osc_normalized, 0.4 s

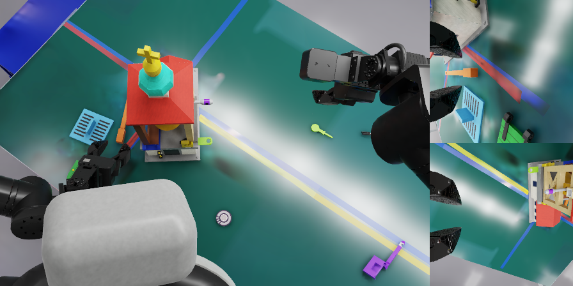R 460 -299 332, 36 26 -89, 93 -7 35, 35. L 380 174 49, 69 -6 -72, 10 99 2, 43. Camera 78 -111 1114, 29 2 -96, 6 -100 0

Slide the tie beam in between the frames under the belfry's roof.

[0.000, 0.000, 0.000, 0.000, 0.000, 0.000, 0.22, 0.006, 0.003, -0.027, -0.004, 0.002, 0.022, 0.08]
